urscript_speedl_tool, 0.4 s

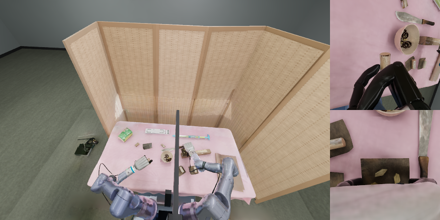R 220 1139 561, -23 97 -5, -23 0 97, 74, tips -13 82 129, -22 142 139, -28 80 91, -40 81 72, -56 80 65. L -115 1107 453, 56 81 17, 78 -59 22, 20, tips 28 95 108, 52 117 129, 42 81 77, 52 80 59, 66 80 48. Camera 1233, 1 72 70, 100 -2 0

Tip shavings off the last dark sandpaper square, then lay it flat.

speedl(in_tool([0.257, 0.016, 0.056, -0.01, 0.29, -0.01]), a=5) # right
rq_move(115) # right
set_thumb([0.000, 0.000, 0.000]) # right
set_index([0.000, 0.000, 0.000]) # right
set_middle([0.000, 0.000, 0.000]) # right
set_ring([0.000, 0.000, 0.000]) # right
set_little([0.000, 0.000, 0.000]) # right
speedl(in_tool([0.000, 0.000, 0.000, 0.00, 0.00, 0.00]), a=5) # left
rq_move(255) # left
set_thumb([0.000, 0.000, 0.000]) # left
set_index([0.000, 0.000, 0.000]) # left
set_middle([0.000, 0.000, 0.000]) # left
set_ring([0.000, 0.000, 0.000]) # left
set_little([0.000, 0.000, 0.000]) # left
